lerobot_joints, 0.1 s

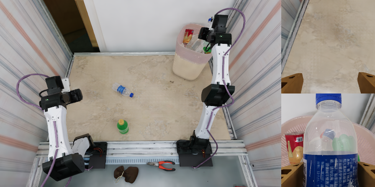R joints -7 123 141 -52 5 6, 570 -391 356, 82 -19 -55, -26 -97 -5, 56. L joints 18 56 62 -63 1 -1, 231 377 238, 54 17 -83, 30 -95 0, 63. Camera -166 0 962, 49 0 -87, -1 -100 -1
{"right_j1.pos": -7.2, "right_j2.pos": 123.0, "right_j3.pos": 141.4, "right_j4.pos": -51.8, "right_j5.pos": 4.6, "right_j6.pos": 5.9, "right_grip.pos": 60, "left_j1.pos": 18.2, "left_j2.pos": 55.7, "left_j3.pos": 62.2, "left_j4.pos": -62.6, "left_j5.pos": 0.7, "left_j6.pos": -0.6, "left_grip.pos": 68}

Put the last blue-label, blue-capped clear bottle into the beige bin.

{"right_j1.pos": -6.7, "right_j2.pos": 123.1, "right_j3.pos": 134.1, "right_j4.pos": -44.8, "right_j5.pos": 8.4, "right_j6.pos": 11.7, "right_grip.pos": 56, "left_j1.pos": 18.2, "left_j2.pos": 55.7, "left_j3.pos": 62.2, "left_j4.pos": -62.6, "left_j5.pos": 0.7, "left_j6.pos": -0.6, "left_grip.pos": 69}
